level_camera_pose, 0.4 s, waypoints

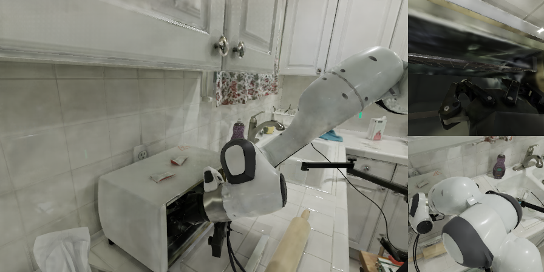R -116 381 481, -86 44 27, -27 5 -96, 88. Camera 471, 1 29 96, 100 -4 0
R471595370414544527473505404088

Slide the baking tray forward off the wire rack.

R471598370415546526473506404088
